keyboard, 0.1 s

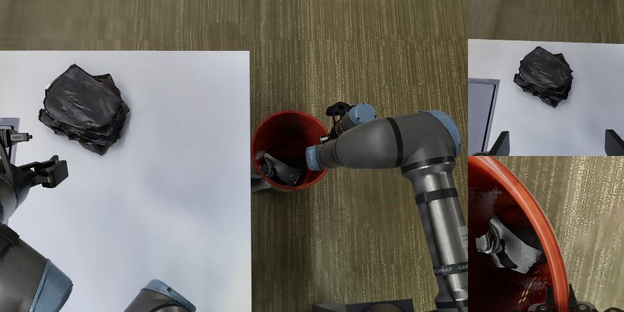R 344 1724 488, -16 99 -3, 97 16 17, 14. L -344 813 199, -5 86 51, 100 2 7, 88. Camera 1248, 0 97 25, 100 0 0

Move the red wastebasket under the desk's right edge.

R> a18 r4 s14 x13
